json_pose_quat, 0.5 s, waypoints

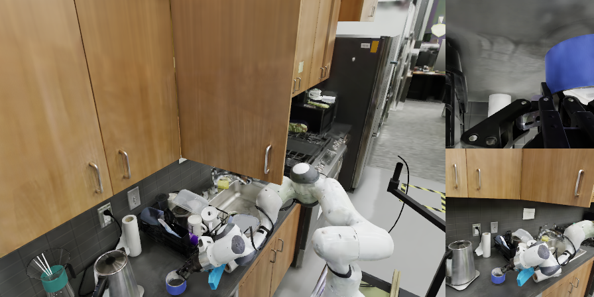R 586 247 69, 71 25 -66, -31 95 3, 8. Camera -61 814 1038, 54 -73 -42, -81 -59 0
{"arm": {"position": [0.586, 0.247, 0.069], "rotation": [0.405, -0.136, 0.901, 0.077], "gripper": 0.008}}

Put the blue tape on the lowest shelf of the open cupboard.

{"arm": {"position": [0.602, 0.165, 0.195], "rotation": [0.388, -0.085, 0.906, 0.145], "gripper": 0.000}}
